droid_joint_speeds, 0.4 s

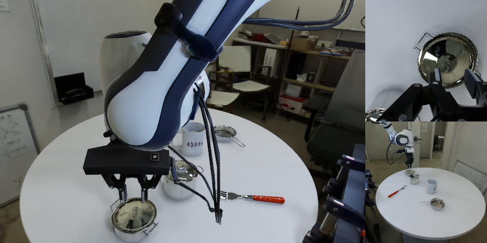R joints 43 45 -15 -108 19 150 64, 552 286 95, 0 0 -100, 75 66 0, 37. Camera 241 534 488, 54 -71 -46, -78 -62 5

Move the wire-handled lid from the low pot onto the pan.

[-0.01, 0.10, 0.01, 0.05, 0.04, 0.03, 0.11, 0.58]
